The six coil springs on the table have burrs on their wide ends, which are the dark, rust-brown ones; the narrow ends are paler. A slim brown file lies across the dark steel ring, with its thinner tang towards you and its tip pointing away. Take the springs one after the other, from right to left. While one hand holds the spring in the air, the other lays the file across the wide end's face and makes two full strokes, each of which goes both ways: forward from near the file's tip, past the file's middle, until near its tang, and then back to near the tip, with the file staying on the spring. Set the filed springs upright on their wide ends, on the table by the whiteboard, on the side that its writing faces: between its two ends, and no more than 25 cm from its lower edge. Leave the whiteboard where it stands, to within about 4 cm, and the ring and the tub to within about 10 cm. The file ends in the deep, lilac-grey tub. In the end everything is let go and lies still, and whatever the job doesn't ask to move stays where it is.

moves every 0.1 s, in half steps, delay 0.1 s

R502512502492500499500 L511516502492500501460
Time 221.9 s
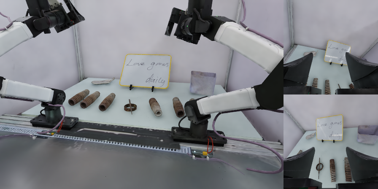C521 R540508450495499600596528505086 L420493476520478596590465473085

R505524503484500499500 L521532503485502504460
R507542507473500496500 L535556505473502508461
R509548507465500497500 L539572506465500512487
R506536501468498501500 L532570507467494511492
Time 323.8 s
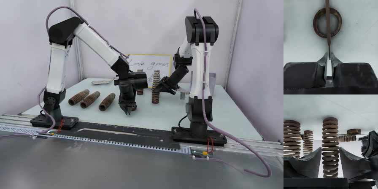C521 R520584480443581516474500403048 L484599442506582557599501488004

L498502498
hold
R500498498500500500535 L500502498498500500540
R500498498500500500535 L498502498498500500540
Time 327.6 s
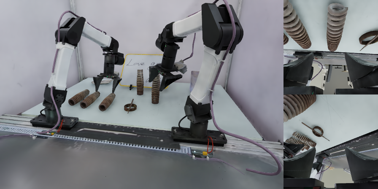C521 R516567447489597523556525421081 L451583471491597479599505484082

R458498515537472466500 L516482485489502492500
R456500519537472466500 L514486488491500493500
R453504524537472466500 L508492489491500495500
R450502528537470468500 L505498491493500497500
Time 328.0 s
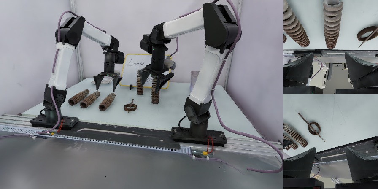C521 R509570443500595532574522437081 L452580470494597475599502483082

R446496531540470469500 L503500495
R443492533540468471500
R437488534542466473500
R433486537543464475500
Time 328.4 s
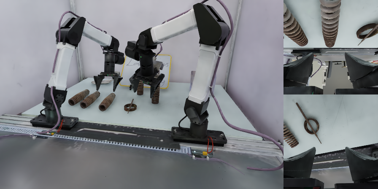C521 R501575442508590542588513454081 L453580469495596473599500483082

R433484537543466477500
R447478537536476486500
R451474536535478488500
R455472535531482491500
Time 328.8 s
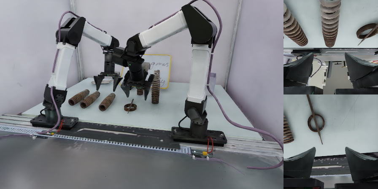C521 R495578442511585552595505471081 L453580469495596473599500483082

R452474532531480491500
R454476530527482494500
R464472528524488496500
R466470530524490498500
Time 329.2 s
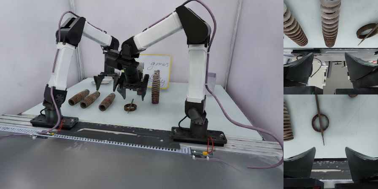C521 R491579442512581558598500480081 L453580469495596473599500483082

R464470528524490498500
R461474524524488498500
R459474525522488499500
R463470524520492501500
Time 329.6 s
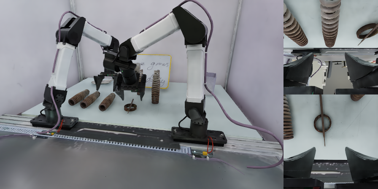C521 R489580443512578561599497486081 L453580469495596473599500483082

R470468525519494503500
R473466524519498505500
R477466524517498505500
R477468524517500505500
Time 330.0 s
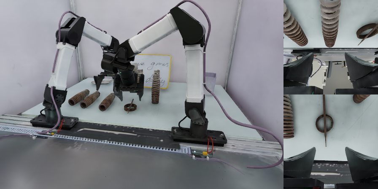C521 R488580443511577563599495488081 L453580469495596473599500483082

R477468522515500508500
R479472520513500506500
R488482514509500505500
R495490507
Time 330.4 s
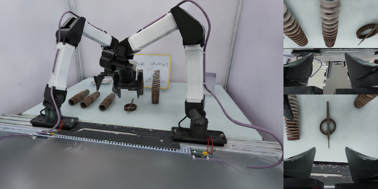C521 R485577446509573567599499488081 L453580469495596473599500483082

hold
hold
hold
hold
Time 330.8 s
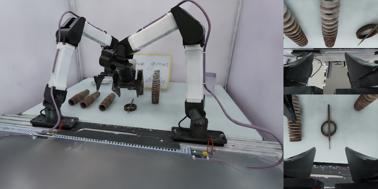C521 R485576446509573568599499488081 L453580469495596473599500483082

R499520494498498500460 L500516500500500500492
R497540492494498501460 L500532500500502500492
R496570488492498501464 L500554500500502502494
R501594484489498498490 L499566496
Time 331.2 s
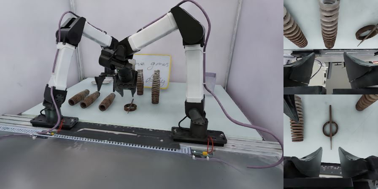C521 R483577447507572569599502488040 L453583470496597474599500483074

R507604481487498496494 L500570498
R503586481488498498500 L500560500
R499568482490498502500 L500552502500502500500
R499558484490498504500 L500544502
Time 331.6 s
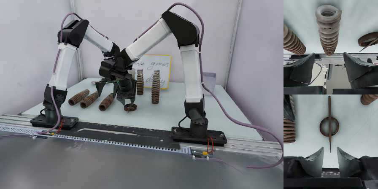C521 R484588446509573568599498488034 L453590469496596474598500483074

R503558481490498502500 L498540500
R507556481488498500500 L496538499
R507552481488498500500 L495534497
R509544480488498500500 L495526495497502505500
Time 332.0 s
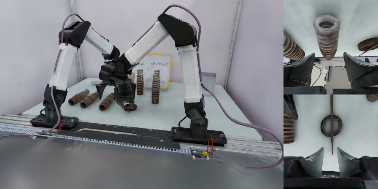C521 R483593446508573568599500489034 L454594470497597475598499483074

R511542480490498500500 L493526495497502505500
R513544482489498498500 L493526493495502505500
R513546480489498498500 L493528493495502505500
R515546479489498496500 L491526491495502505500
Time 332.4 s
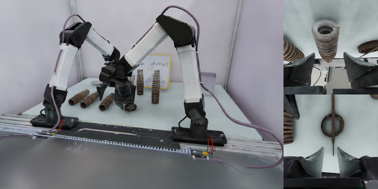C521 R482595446507573568599501489034 L454596470497597475598499482074

R515538479489498496500 L491522491497502505500
R515532481489498498500 L491518491496502503500
R515530481489498498500 L491514493
R515530481489498496500 L491512493496502503500
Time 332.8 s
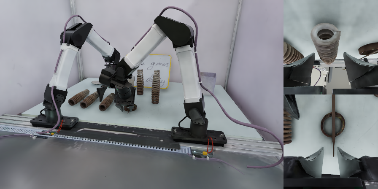C521 R482596446507573568599501489034 L454597470497597475598499482074

R515528481489498496500 L491512493495502505500
R517528479489498496500 L493510493497502505500
R515524481489500496500 L493508495
R510518486491500497500 L495504497
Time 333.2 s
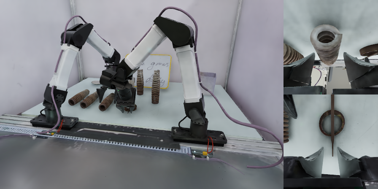C521 R484599445507575566599499489034 L453599469495596474598500482074

R503508493
R502502498
hold
hold
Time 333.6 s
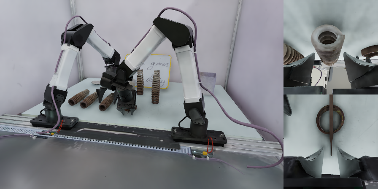C521 R484600444507576565599499490034 L453599469494596474598501481074

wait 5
R502500500500500500466 L500500500500500500460
R502500500500500500466 L500500500500500500460
R502500500500500500480 L500500500500500500460
L500500500500500498460
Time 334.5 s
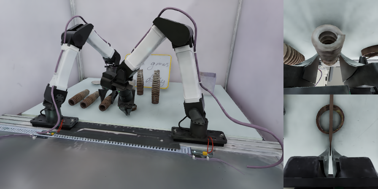C521 R484600444507576564599499490005 L453599469494596474598501481048

L500500500500500498460
L500500500498500498460
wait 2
R502488500 L500488500
R502476500 L500476500
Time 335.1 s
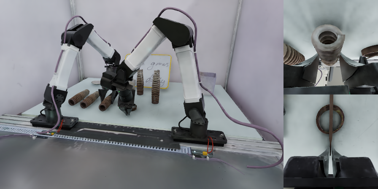C521 R484600444507576564599499490005 L453599469494596474598501481048

R500450500 L500448500
R498422500 L500420502
R492388501508504513496 L497376496503504493490
R485358506519510529496 L494342489508510487490
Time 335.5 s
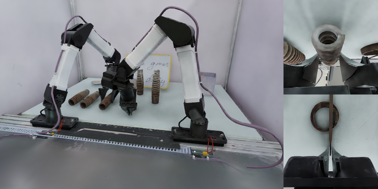C521 R487596442511578562599494490005 L454595470494596474598501480048

R485382508519510529496 L489360481506510487490
R477406508524512535496 L486362474511516478490
R467430509528512536496 L487376468512524472490
R457440509535514543496 L488386461515530465490
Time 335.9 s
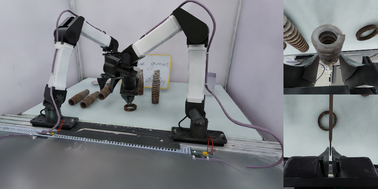C521 R486584440503576565599509486005 L453580470500598482596495472048

R454440513540516550496 L489390457516534461490
R448440518541520556496 L491400455516536459490
R443438523544522560496 L495412454514536457490
R439438524544522562496 L500420460514538457490
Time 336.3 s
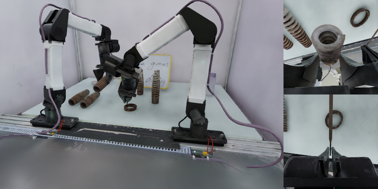C521 R481581439493568573595528483005 L451567467514599491588484456048

R439436524543522564496 L504424461515538455490
R439434524543522566496 L511424466519538452490
R437428524541522570496 L513424468519538451490
R439426522541522570496 L518424473520538448490
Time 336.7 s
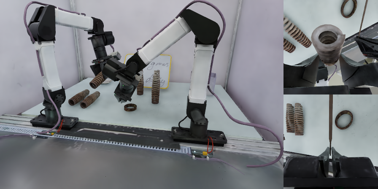C521 R475580438484555582585550483005 L451559462528596494575475439048

R441426522540522571496 L523426476522538448490
R442426519538522571496 L527428476522540448490
R448432518536522571496 L530428475522540446490
R454438513533522570496 L537428478523540444490
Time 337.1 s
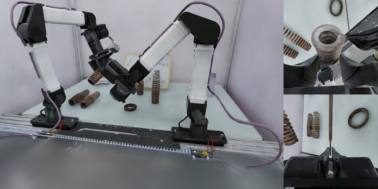C521 R468576439476539589568572487005 L451553459542590496558469425048

R457438511531524570496 L540428482525540443490
R459432507528524573496 L546428483527540441490
R460428504526524575496 L550426484529542439490
R466428501524522575496 L554428483528542437490
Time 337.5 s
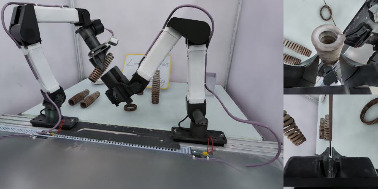C521 R462573439474523594548587492005 L453548457556583494539467414048

R471430498522522575496 L556428483528542435490
R477434498517520570496 L558428483528542435490
R485434496514520563496 L560426482530542433490
R494440499509516547496 L562426482530544433490
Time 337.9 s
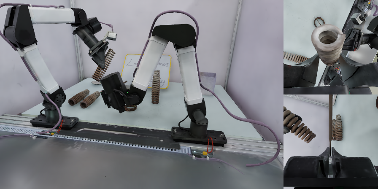C521 R457570438475509596523597497005 L458545454569572490518469407048

R498450502507514533496 L564426480531544430490
R500460502505510521496 L564428480531546430490
R500468502504508515496 L563428478530544431490
R498476500504506512496 L554430481527536439490
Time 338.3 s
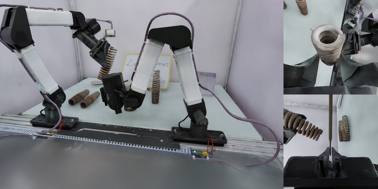C521 R457566438478504597512599498005 L463544452579559484498476403048

R498480500503506508496 L550430482525534441490
R496484499503504506496 L545432479524534446490
R494486499 L545432477524534446490
R494488499 L541434475520532448490
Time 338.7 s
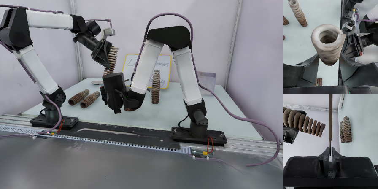C521 R458565438480503598510600499005 L466543452584551479486483403048

R494490501 L539436476520532448490
R496496501 L536434474520532448490
L532434475521530452490
L528432475517526457490
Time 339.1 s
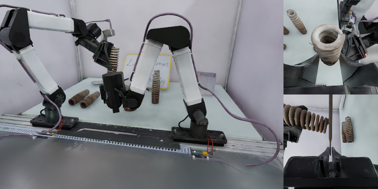C521 R458563438481502598509600500005 L469544451586544475478488403048

R496500499 L523434478514522461490
R496500499 L519436479511518466490
R496502499 L517438479509516468490
R496502499 L515438481509516470490
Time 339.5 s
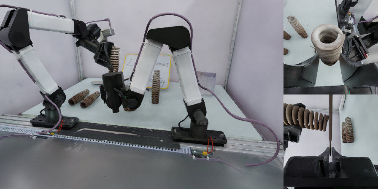C521 R458563438481502598508600500005 L470543451587541473474492404048

L515442479508516472490
L511454482504514477490
L510464488501510484490
L507476493500506488490
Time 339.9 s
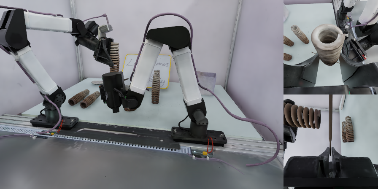C521 R457563438480502598508600500005 L472538449589533470469498405048

L504484497501504494490
L502490500
L500496500
hold
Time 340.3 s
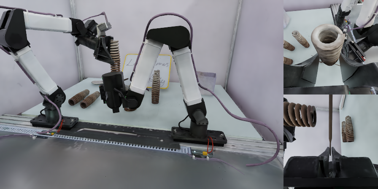C521 R457564438480502598509600500005 L472536448590530468467499406048

hold
hold
hold
hold
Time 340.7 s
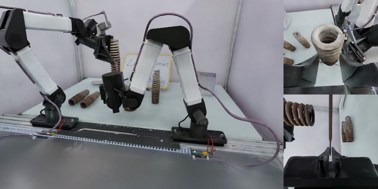C521 R457564438480502598509600500005 L472535448590530468467500406048

L498504500
L498504500
L498504500
L498504502
L500504502
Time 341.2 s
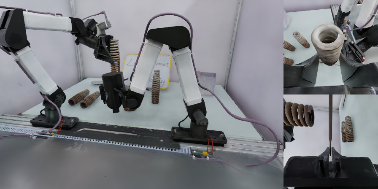C521 R457564438480502598509600500005 L472535448590530468467499406048

L500504502
L501504504
L501504504
R490486475499494506496 L501504504
R478472451500486510496 L501504504
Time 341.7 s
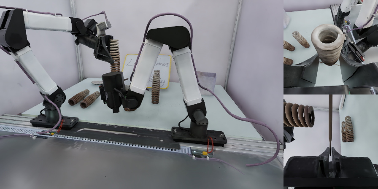C521 R457564438480502598509600500005 L472535448590530468467499406048

R480472451499486508496 L501504504
R481460444500484512496 L501504504
R487452454500486514496 L501504504
R487450454498488514496 L501504504
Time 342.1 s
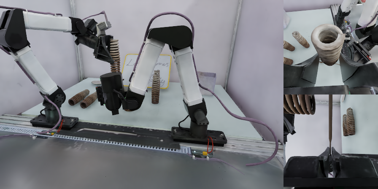C521 R453562430472502596506600500005 L472535448590530468467499406048

R487454454498488514496
R490460463500490512496
R495466470500492510496
R499474482499494508496
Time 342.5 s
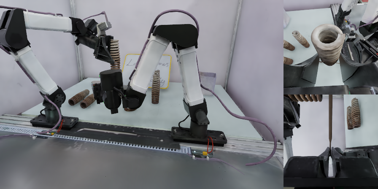C521 R451558423466501594502600500005 L472535448590531468467499406048

R499464478500494510496
R499456470500492514496
R500458474500492512496
R501464482500494510496
